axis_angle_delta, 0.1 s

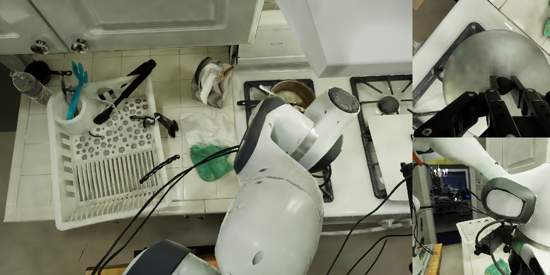R 395 -323 132, -19 17 -97, 77 63 -4, 22. Camera 254 -98 975, 28 -2 -96, -8 -100 0

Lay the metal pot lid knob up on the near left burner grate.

position: 0.8 -5.1 -1.5; rotation: 0.72 0.20 0.66 6.1; gripper: 0.0
